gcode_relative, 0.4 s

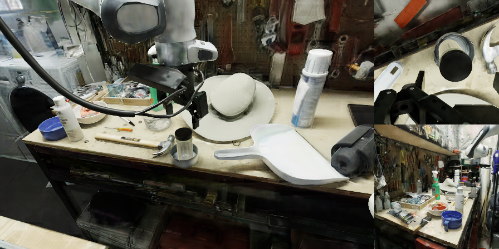R 389 -455 142, 0 0 -100, 41 91 0, 88. Camera -53 -614 453, 79 26 -56, 27 -96 -6

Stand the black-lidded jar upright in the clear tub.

G91 G1 X1.0 Y0.7 Z-36.6 A0.0 B0.0 C0.0 S87.6
